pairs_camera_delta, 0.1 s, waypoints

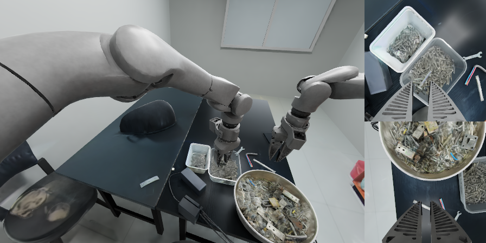R 423 166 675, 0 81 59, -94 -21 27, 20. L 184 188 686, 5 76 65, 89 -34 32, 38. Base. Camera 669, 0 -81 -59

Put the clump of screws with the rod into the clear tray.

R: position x=+0 y=+0 z=+0 rotation rx=+0.0 ry=+0.1 rz=-0.1 grip=+1 | L: position x=+0 y=+19 z=+13 rotation rx=-0.1 ry=-0.1 rz=-0.2 grip=-9 | base forward=+0 left=+0 turn_left=-0.1
